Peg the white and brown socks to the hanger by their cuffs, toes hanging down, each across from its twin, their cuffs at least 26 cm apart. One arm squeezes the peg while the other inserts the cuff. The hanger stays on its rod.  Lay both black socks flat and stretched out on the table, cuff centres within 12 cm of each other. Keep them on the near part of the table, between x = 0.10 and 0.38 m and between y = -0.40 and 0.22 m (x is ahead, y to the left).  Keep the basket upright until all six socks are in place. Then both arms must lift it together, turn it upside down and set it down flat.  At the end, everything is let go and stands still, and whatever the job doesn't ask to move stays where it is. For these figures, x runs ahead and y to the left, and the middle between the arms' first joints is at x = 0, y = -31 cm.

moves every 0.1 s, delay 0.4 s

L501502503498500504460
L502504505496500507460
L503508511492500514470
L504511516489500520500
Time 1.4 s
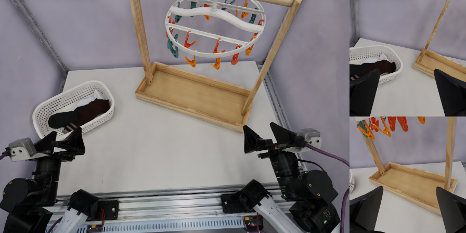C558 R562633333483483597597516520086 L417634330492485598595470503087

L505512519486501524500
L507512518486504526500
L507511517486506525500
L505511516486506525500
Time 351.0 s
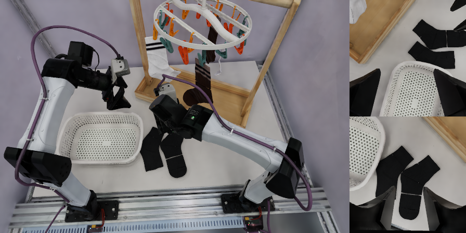C558 R490671354471570565592503539045 L460649370574563524528503404085

R498530494486510492500 L466525508502506519500
R507520490489508493500 L463528511502505521500
R513508488493505494500 L469525510501505518500
R512502490495504496500 L466528511499504519500
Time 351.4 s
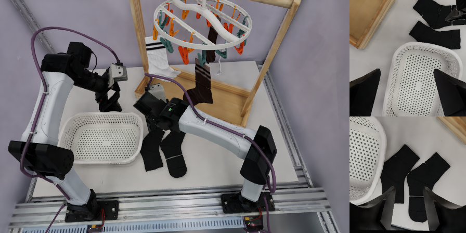C558 R483679357479578559595502531045 L452654370566573520524505403085

R511502491496504496500 L464531511498504521500
R511502491496503496500 L469528509497503518500
R511502492496503495500 L466531509495503520500
R510502493497502496500 L464533509494503522500
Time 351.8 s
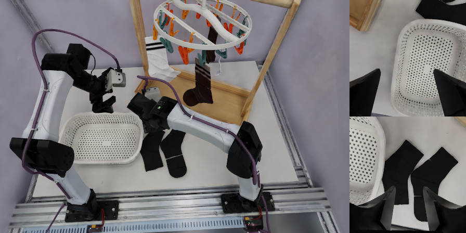C558 R480686358485583553597501525045 L443660372553583520519511403085

R508502495497501496500 L469529507494503519500
R506504496498500497500 L466531507493503520500
R504503498 L463531508492503522500
R501502500 L469526506493503518500
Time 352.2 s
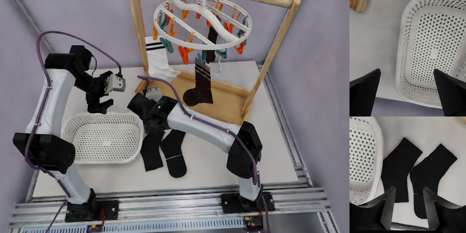C558 R481686357487584552597501523045 L434666375538591519516514402085

R500502501 L466530508491503520500
R499502501 L463530508491504521500
R499502501 L469525507492503518500
R499502501 L467526508491503518500
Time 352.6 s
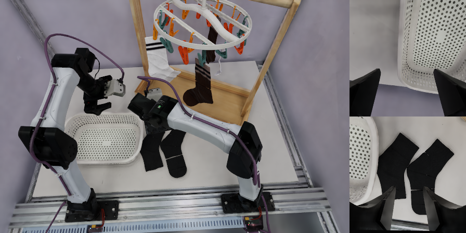C558 R483686355490586551598499522045 L425674377518597514512512401085

R499502501 L469523507492504518500
L469522507492504517500
L476516506493504513500
L479515505494503511500
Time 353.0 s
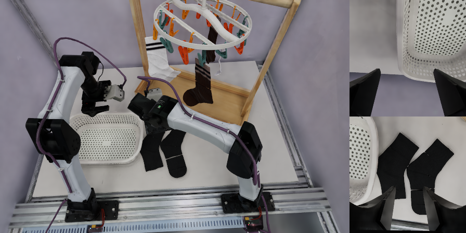C558 R483686355490586550598499522045 L416681379501600507509507401085

L481513505494503510500
L482512505494503509500
L483512504494503508500
L485511504495503507500
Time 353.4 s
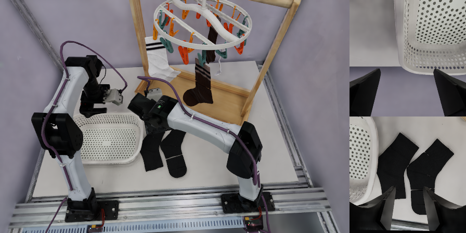C558 R483686355490586550598499522045 L409687381488599501507502400085

L486508504495503507500
L487508504495503506500
L487510504495503506500
L488509503495503505500
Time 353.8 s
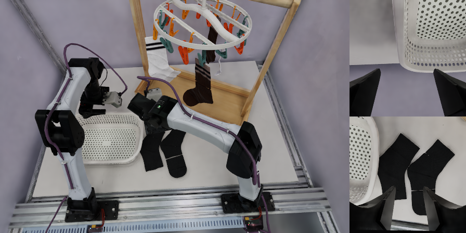C558 R483686356490586551598499522045 L406690381481598498507499400085

L490506502496503504500
L493505501496502503500
L495505501496502502500
L495505501496502502500
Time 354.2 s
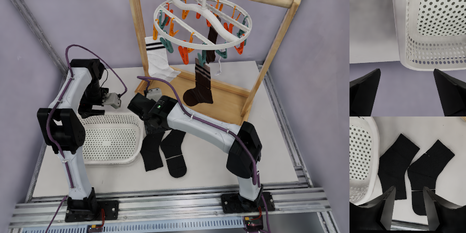C558 R482686356489585551598499522045 L403692382476597496506497400085

L495504501496502502500
L496503500497502501500
L497501498497501501500
L498499496
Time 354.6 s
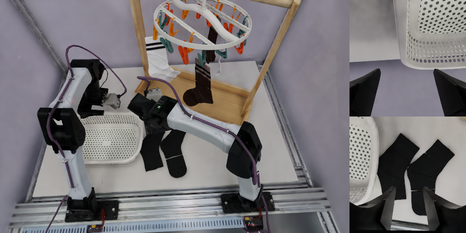C558 R483686356490586551598499522045 L402692383475597496505497400085

L500499497
L500500498
hold
hold
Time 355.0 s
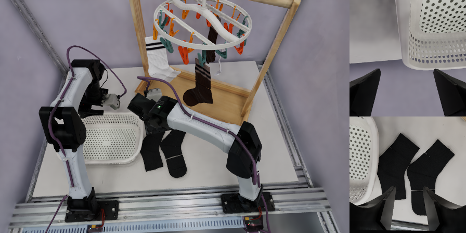C558 R483686356490586551598499522045 L401693383473596494504495400085

hold
hold
R492503503498503502500 L501500500500500500460
R483506507495505504500 L501500500501500500460
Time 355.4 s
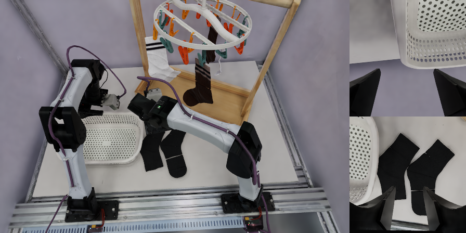C558 R483686356490586551598499522045 L401693382473596493504494400085

R470510512492508507500 L501500500501500500470
R461508516490511511500
R463505514490513512500
R467508514489514512500
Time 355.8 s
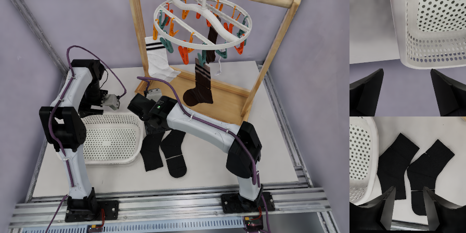C558 R482688356490586550598498522045 L401693382473596493504494400062

R470511514489514512500
R475510512490512511500
R484520510492509508500 L500507500498500499500
R491525508495507505500 L499512500496500499500
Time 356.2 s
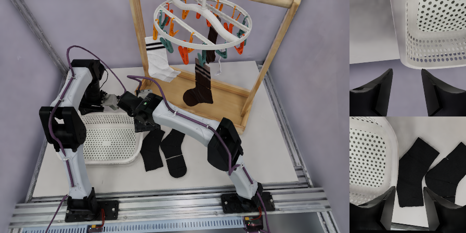C558 R470694359488589543599506516045 L401693382473596493504494400046

R494526508498505505500 L499516500495500499500
R494527510499504504500 L499525499493500499500
R495525511500504504500 L499529499493500498500
R493517512501504505500 L498529498493500498500
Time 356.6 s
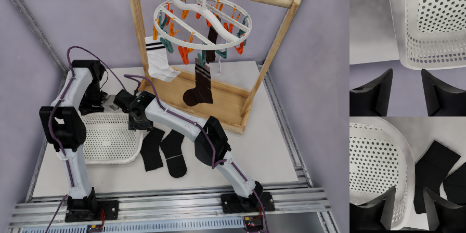C558 R462701362485592536599513507045 L401694382473596492504493400046

R495512512501504505500 L498526498494501498500
R495506510501503504500 L498522499496501498500
R497502508500503503500 L499519499497501498500
R498500507500503503500 L499518499497500498500
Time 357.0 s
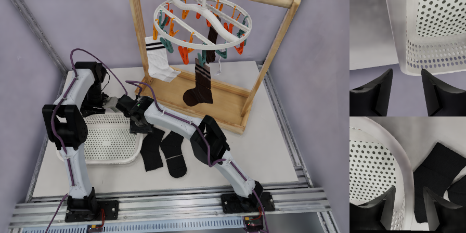C558 R462709362486593534599513505045 L401698382473596489504490401046

R499498505500503502500 L499517500498500498500
R499497506500503503500 L498518499497500498500
R500497505500503502500 L499518498497500498500
R500497505500503502500 L499515499497500498500
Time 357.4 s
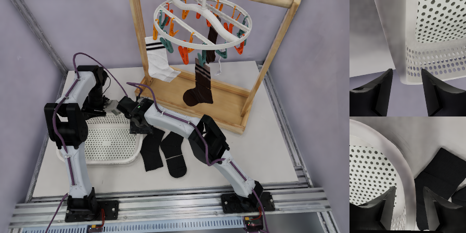C558 R461713363485592535599515505045 L400703381473595486503486401046

R500497504 L500512499
R499497502 L500510499
R498497501 L500509499
R498498500 L500509499
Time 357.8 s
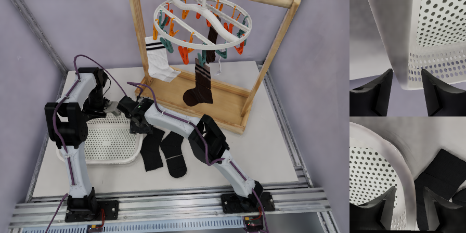C558 R461713364484592535599516504045 L399706381473595485504486401046

R498497500 L500509499
R498497500 L500509499
R498498500 L500508499
R498498500 L500506499
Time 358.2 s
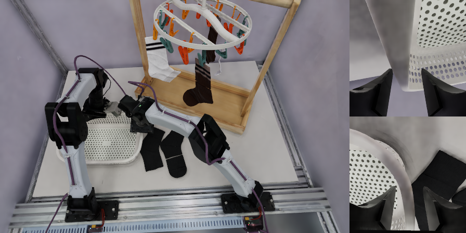C558 R461713365484592535599516502045 L399706381473595485503486401046

L500505499
L500504499
L500504499
L500504499
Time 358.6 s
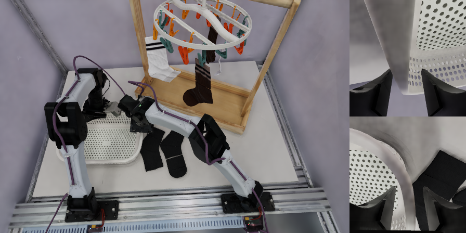C558 R461713365484592535599517502045 L400708381477596484504485401046

L500504499
R501501500500500500463 L499501499498501502460
R501501500500500500463 L500498500498501502460
R501501500500500500473 L500498500498501502467
L500497499498500502491
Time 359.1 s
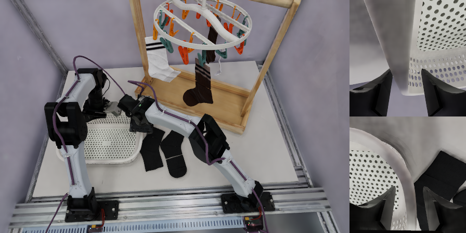C558 R460712365483592536599517502045 L400708381477596485504485401046

L499497498499500502491
L499497498499500502491
L499498498
L500498498
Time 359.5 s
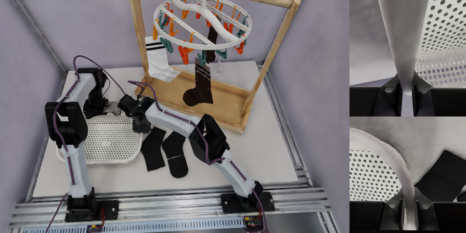C558 R460712364483592535598517502012 L400708382477596485503485401011

L499498498
L499498498
L498498498
L498498498
L498498498
L498498498
L499498497
L499498497
L498498498
L499498497
L499498498
L499498497
L499498498
L499498498
L499499498
L499499498
L499499498
L499499498
L499499498
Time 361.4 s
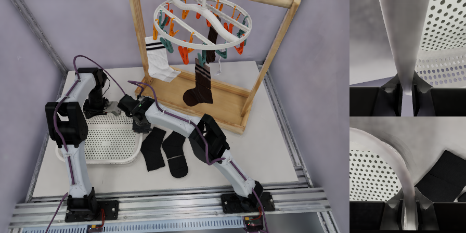C558 R460712365483592535598517502012 L400708382476596484503485401011

L499500498
R501500500500500499540 L499500498
R501500500500500499540 L499500498
R501499500500500499540
R502500499500500499536 L501502505
R501500499499499499532 L502503507502501498491
R501500498499499499520 L502503507503501498491
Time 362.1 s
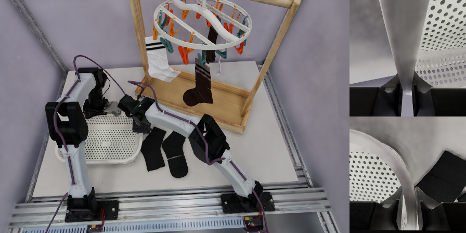C558 R460712365483592536598518502034 L399707381475595483504483402011

L502503507503501498491
R501500498 L502503506503501498491
L502503506502501498491
L502503506502500498491
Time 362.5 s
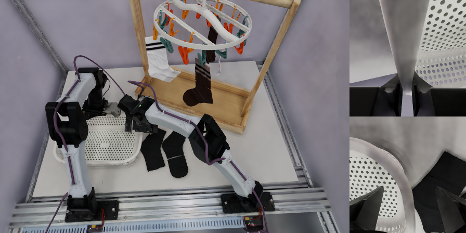C558 R460712365483592536598517501085 L399707380474595481505481402011

L502502504
L502502504
R500491497 L502502503
R501483494 L502502503
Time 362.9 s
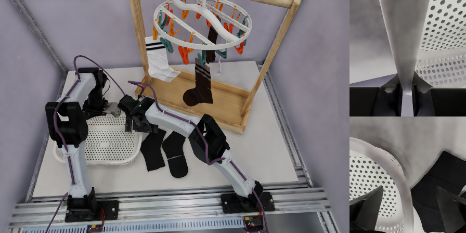C558 R461712365484592536599517501085 L399707380474595481504482402011

R505471488500498501500 L502502503
R508459484501497501500 L501502502
R513457482501492501500 L501501502
R516454482502486502500 L501501502
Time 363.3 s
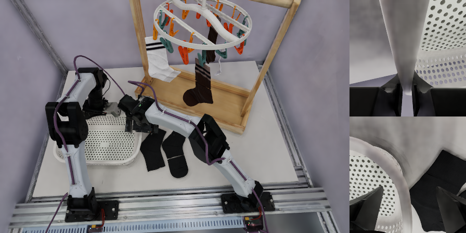C558 R461712365485592535599516501085 L399707381474595482503482402011

R521464482502479501500 L497500502
R527479482501475498500 L494500502
R528490485501472497500 L486499502
R526493489501471498500 L480499502
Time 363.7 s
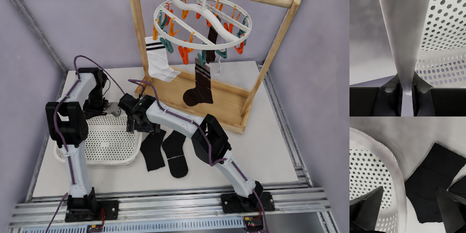C558 R464707362486593534599514503085 L399707381475595482502482402011

R527492491502470499500 L474498502
R535493486501469496500 L468496502
R544494481500468492500 L468496501
R545496481499468491500 L473496501
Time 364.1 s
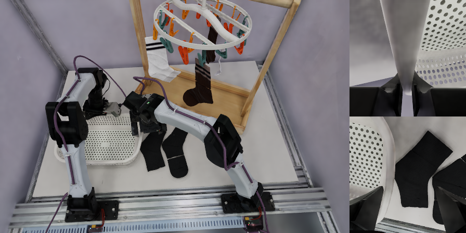C558 R470701358480593532596512524086 L399708381477595482503482402011

R534497485500468495500 L485496501501503502491
R530500486501468497500 L493496501500504502491
R529502486500468498500 L494496501500504502491
R528502488501469499500 L494496500500504502491
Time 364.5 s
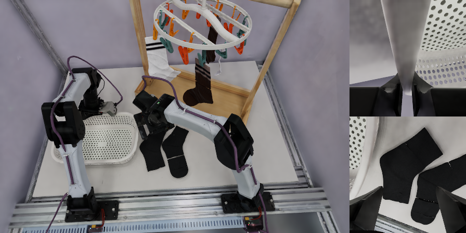C558 R479701356476593527587509548086 L394708381477596482506483402011

R525503490502469501500 L494497501500504502491
R525506490502469501500 L494496501500504502491
R524508490502468501500 L494496500500504502491
R522510492502468501500 L494496500500504502491
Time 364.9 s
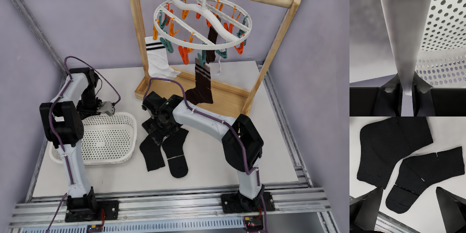C558 R489703353477595520574504567086 L392708381478596482507483402011

R522512492502468502500 L494496501500504502491
R522513492502469502500 L494497500500504502491
R514507493502477503500 L494496500500504502491
R512505494502478503500 L494496500500504502491
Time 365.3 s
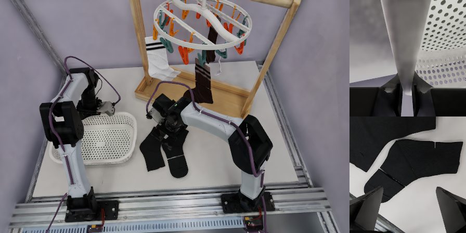C558 R499707350477597511551502586086 L392708381478596482507483402011

R509504495502480504500 L494496500500504502491
R512506494502480503500 L494496500500504502491
R509504494501485504500 L494496500500504502491
R507502495501487504500 L494496500500504502491
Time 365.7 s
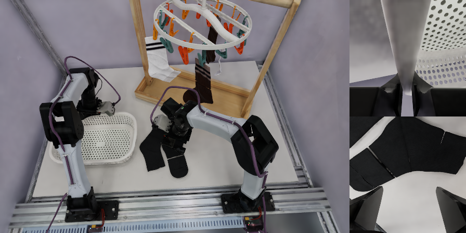C558 R507712349478598505530502595086 L392708381477596482506483402011

R505501495501489504500 L494496500500504502491
R506502494501489504500 L494496500500504502491
R506503493500490503500 L494496500500504502491
R506503493500490504500 L494496499500504502491
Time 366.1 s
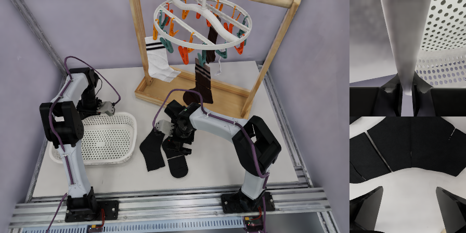C558 R511714348479598502512501599086 L392708381477596482506483402011

R506502494500491504500 L494496499500504502491
R505502494500492504500 L494496499500504502491
R503499495500494504500 L494496499500503502491
R500498495500496504500 L494496499500504502491
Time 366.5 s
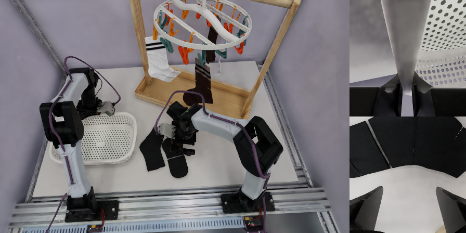C558 R513715348479598501504500600086 L392708381477596482506483402011

R499498494499498504500 L494496499500504502491
R499498494499499504500 L494496499500504502491
R499498494499499504500 L494496499500503502491
R499498495499499504500 L494496499500503502491
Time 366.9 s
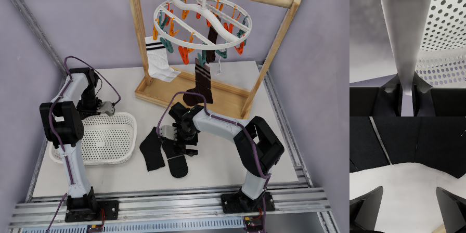C558 R515717348480598500497500600086 L392708381477596482506483402011

R499498497500499503500 L494496499500503502491
L494496499500503502491
L494496499500503502491
L494496499500503502491
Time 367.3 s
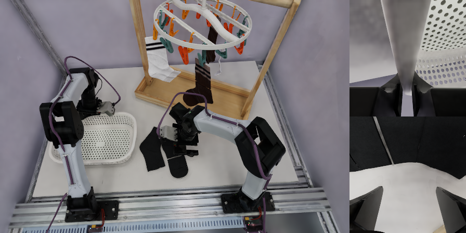C558 R515716347478598499496500600086 L392708381477596482506483402011

L494496499500503502491
L494496499500503502491
L494496499500503502491
R500504500 L494496499500503502491
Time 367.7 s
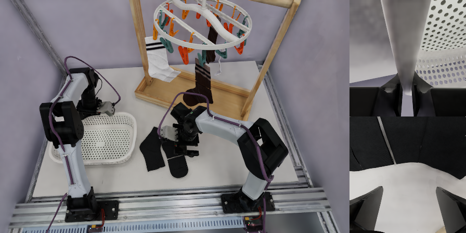C558 R515716346476597499495500600086 L392708381477596482506483402011

R499507500 L494496499500503502491
R499509500 L494496499500503502491
R499510500 L494496499500503502491
R499512500 L494496499500503502491
R499513500 L495496499500503502491
R500514500 L494496499500503502491
R500515500 L494496499500503502491
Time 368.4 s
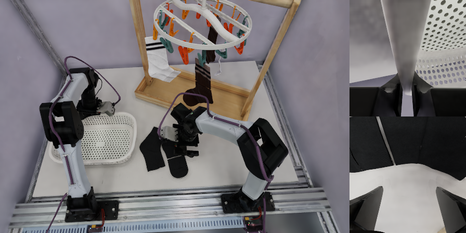C558 R515717346475597499495500600086 L392708381477596482506483402011

R500516499 L494496499500503502491
R500515499 L494496499500503502491
R500514499 L494496499500503502491
R500512500 L494496499500503502491
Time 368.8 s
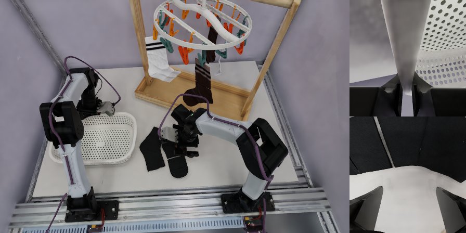C558 R514718347475597500495499600086 L392708381477596482506483402011

R500512499 L494496499500503502491
R500512499 L494496499500503502491
R501513498498501498500 L494496499500503502491
R501513499498501498500 L494496499500503502491
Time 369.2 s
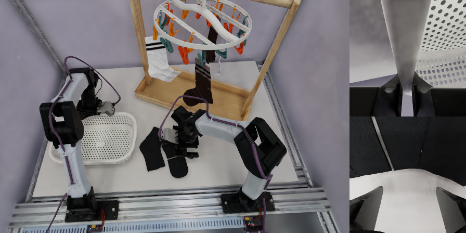C558 R514721347475597500495499600086 L392708381477596482506483402011

R501513499498501498500 L494496499500503502491
R501513499 L494496499500503502491
R500511498 L494496499500503502491
R500500500500500500500 L495496499500503502491
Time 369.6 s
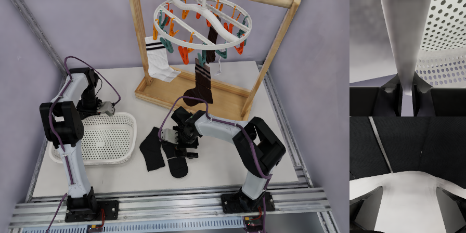C558 R514722347475597500495499600086 L392708381477596482506483402011

L494496499500503502491
R501499500 L494496499500503502491
L494496499500503502491
R497500500499500499500 L494496499500503502491
R495500499 L494496499500503502491
R489500499498500499500 L494496499500503502491
R484500500 L494496499500503502491
R480500500 L494496499500503502491
R480501499 L494496499500503502491
R483501498498502498500 L494496499500503502491
R489501499498503498500 L494496499500503502491
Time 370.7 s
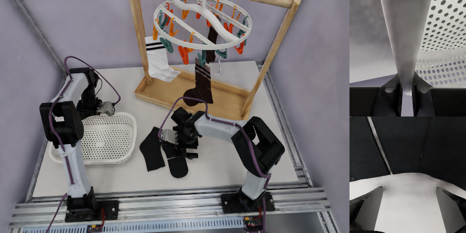C558 R514723347475597500495499600086 L392708381477596482506483402011

R489501499498503498500 L494496499500503502491
R489501499498502498500 L494496499500503502491
R487501499499502498500 L494496499500503502491
R487501499 L494496499500503502491
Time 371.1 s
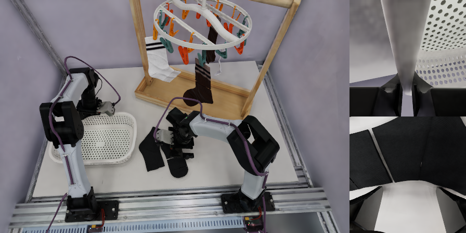C558 R509723347474597499493499600086 L392708381477596482506483402011

R490501499 L494496499500503502491
R493501501499502498500 L494496499500503502491
R495501502499502498500 L494496499500503502491
R495501502 L494496499500503502491
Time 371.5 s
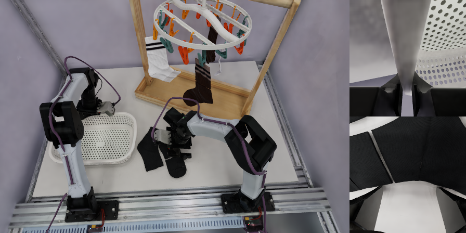C558 R507723346474597499494500600086 L392708381477596482506483402011

R496501501499502498500 L494496499500503502491
R496501501499502498500 L494496499500503502491
R497501500 L494496499500503502491
L494496499500503502491
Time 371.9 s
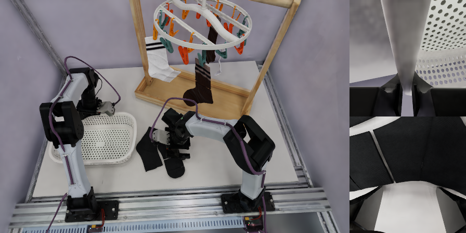C558 R506723346474597499494500600086 L392708381477596482506483402011

L495496499500503502491
L494496499500503502491
L494496499500503502491
L494496499500503502491
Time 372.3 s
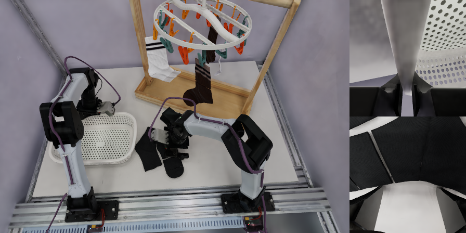C558 R505723346475597498495501600086 L392708381477596482506483402011

R503493501500499499460 L495496499500503502491
R504486501500499499460 L494496499500503502491
R503476502500503500469 L495496499500503502491
R500468503501506501500 L494496499500503502491
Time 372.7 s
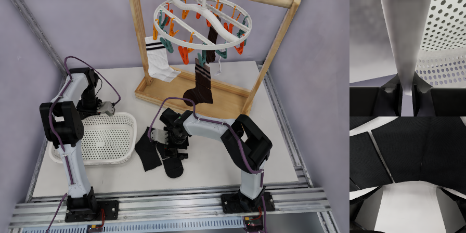C558 R504723346475597499496500600086 L392708381477596482506483402011

R493466505501514503500 L494496499500503502491
R486465507501521505500 L494496499500503502491
R480466508501526506500 L494496499500503502491
R477468507501528506500 L494496499500503502491
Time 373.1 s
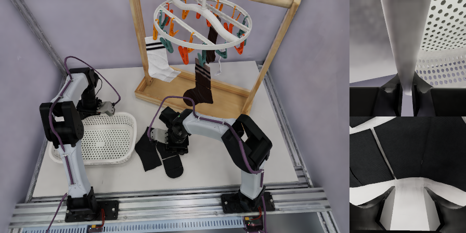C558 R505721346477597497497502600046 L392708381477596482506483402011

R475470506500529505500 L494496499500503502491
R476473506500530505500 L494496499500503502491
R477477507499530504500 L494496499500503502491
R478481507498531504500 L494496499500503502491
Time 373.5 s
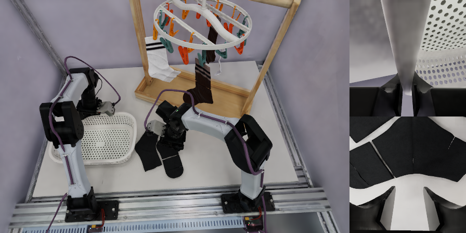C558 R500713348474597502514502599045 L392708381477596482506483402011

R478482508498531503500 L494496499500503502491
R477482508498531504500 L494496499500503502491
R476483510499531504500 L494496499500503502491
R476485510499531505500 L494496499500503502491
